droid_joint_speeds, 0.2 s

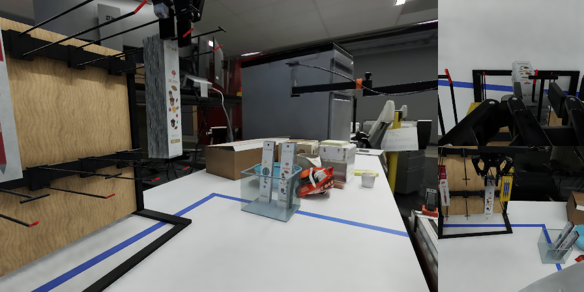R joints 15 -20 4 -129 1 109 12, 427 144 386, 0 1 -100, -9 100 1, 33. Camera 191 398 267, 54 -83 -13, -84 -54 -2

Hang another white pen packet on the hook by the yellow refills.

[0.00, 0.00, 0.01, 0.00, 0.00, -0.01, 0.00, 1.00]
